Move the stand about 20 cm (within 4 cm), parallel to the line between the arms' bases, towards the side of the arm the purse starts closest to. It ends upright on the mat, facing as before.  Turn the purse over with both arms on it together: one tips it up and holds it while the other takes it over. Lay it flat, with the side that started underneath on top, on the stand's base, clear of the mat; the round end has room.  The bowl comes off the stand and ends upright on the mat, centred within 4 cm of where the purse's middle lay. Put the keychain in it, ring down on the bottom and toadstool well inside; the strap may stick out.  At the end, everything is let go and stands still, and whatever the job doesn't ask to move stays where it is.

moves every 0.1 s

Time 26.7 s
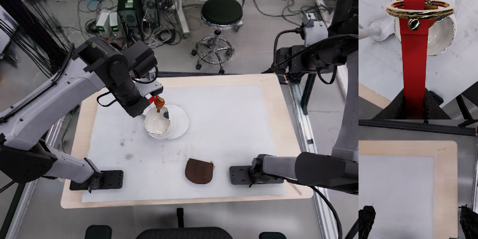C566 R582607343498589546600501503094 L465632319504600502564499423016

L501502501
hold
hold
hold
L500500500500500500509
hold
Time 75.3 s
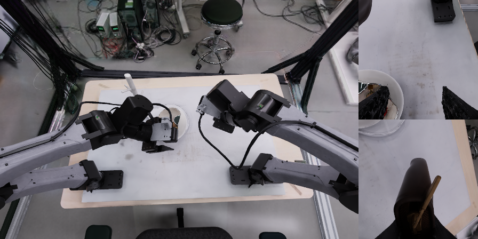C566 R535644324493589545535460585018 L493646299569572496490505401059

R498494542520475493490 L476511506498504523494
R498494543520475493490 L476510506498504524500
R497493543520475493504 L474510506498504524494
R494492542520474494500 L474510506498504524495
R490490532516479497490 L475509501497503519500
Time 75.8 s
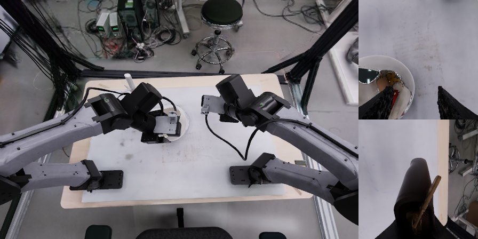C566 R539647335492582557507443582018 L490648305553585496485504401050

R489489530516480499490 L476508500497502518500
R488488529515481500504 L476507499497502518500
R491490528514482500500 L478506501497502518500
R489488523512485501490 L480506499496502515500
R488488521511486502490 L479506497496501514492
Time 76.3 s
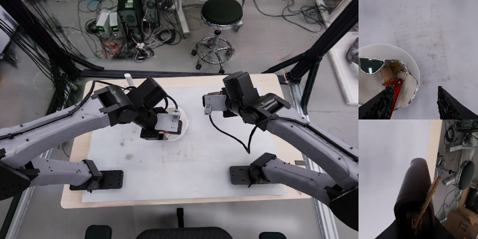C566 R540647342488577563491436576018 L488649307543590496483504401050

R489489519511487502504 L480505496496501513492
R491492519510488502500 L481503497496501512500
R491492518510489502490 L482503498496502512500
R491491519510489502490 L482503497496502513500
R491490520510489502504 L481504497496502513500
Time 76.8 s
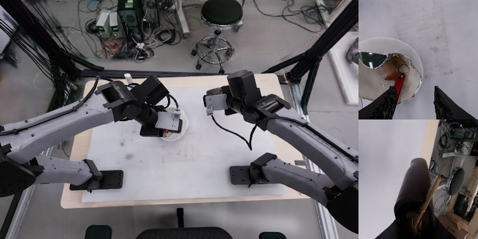C566 R540647345484573566480432570018 L486649309536593497482504402043

R491491517509491503500 L482503495496501511500
R490492514507493503490 L482503493495501510500
R490493511505494504490 L484503493495501509500
R491493510505495504504 L485502493495501508500
R491493510504496504500 L485502493495500507500
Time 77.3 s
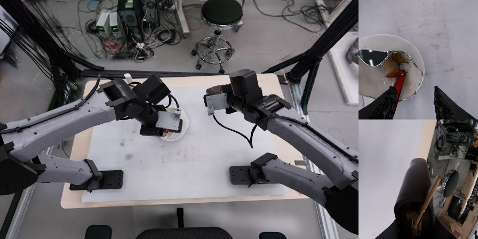C566 R540647347481571568476430567018 L485649309533594497482503402043

R491493510504496504490 L485502493495500507500
R492494509504497504490 L487502493496500507500
R494493507504498503504 L489502493496501506500
R496494505503499502500 L491502494497501505500
R498497502501500501490 L493502495498500503500
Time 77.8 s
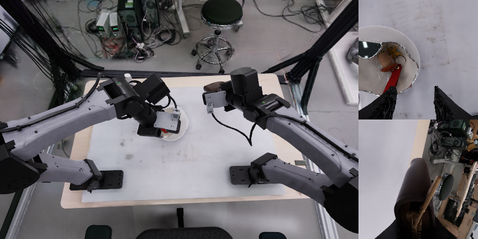C566 R537645349477568569477427564018 L482649308528596494481499402043

L496501497
R501500500500500500504 L499501499
hold
R501500500500500500490
hold
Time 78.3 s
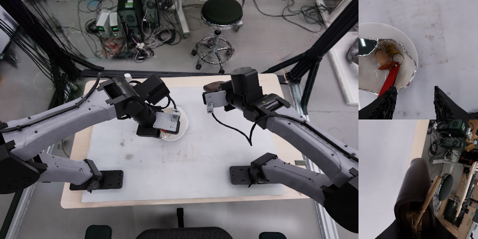C566 R537645349477568569477427564018 L482650308527596493481498402043

R500500500500500500504
L503515499500504500500
R500500500500500500490 L506530500500507500500
R500500500 L506534499499509500500
R500501500500500500504 L510533500500507499500
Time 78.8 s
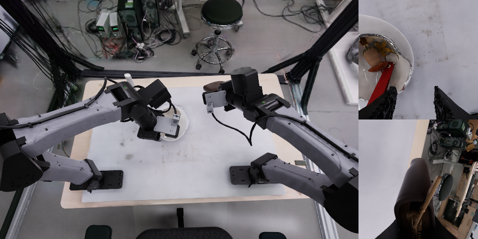C566 R537645349477568569477427564018 L481657307524597490477496403043

R500500500 L514528501501506496500
R500501499500500500490 L516527500502504496500
R500501499 L516528500501503496500
R500501499500500500504 L515520499501503496500
L513512499501502496500
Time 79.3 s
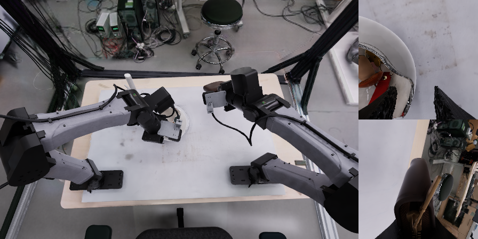C566 R537645349477568569477427564018 L483666307524597490475496403043

R500500500500500500490 L511505499501502497500
L508504498500502497500
R500499500500500500504 L506505497500502498460
L506505497500502498460
R500499500500500500490 L505505497499502499481
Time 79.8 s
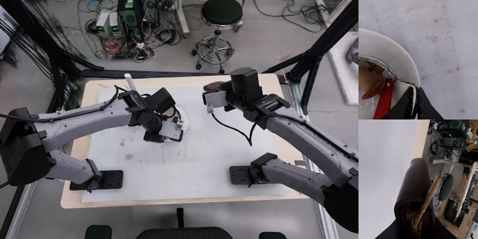C566 R537645349477568569477427564018 L484666308526596491474498403007

L503504498500501499494
R500499500500500500504 L503503499500501499494
L503504499500501500494
R500499500500500500490 L503503499
L503503499
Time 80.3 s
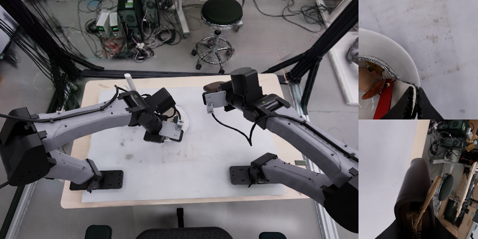C566 R537645349477568569477427564018 L484666308526596491474498403007

R500499500500500500504 L504488498
L505473497
R500499500500500500490 L505461496
L513458488500497498494
R500499500500500500504 L521460480501494496494
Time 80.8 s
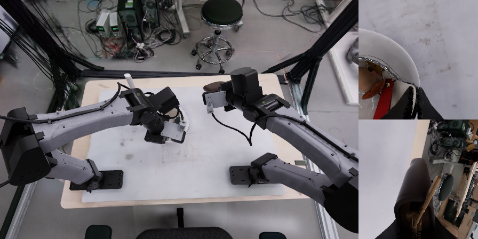C566 R537645349477568569477427564018 L487662304523597489472496404007

L520468478501493496494
R500499500500500500490 L521473476502491496494
L524476478503488496494
R500499500500500500504 L529477477505487495494
L526476487505489494494
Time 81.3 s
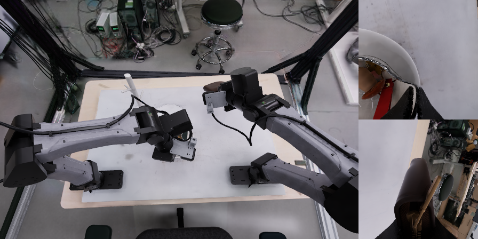C566 R537645349477568569477427564018 L493661288519597487475492404007

R500499500500500500490 L530477490505488492494
L535479489505487492494
R500499500500500500504 L540482483506487492494
L535481487505489492494
R487503493502496501490 L535480489505488491494
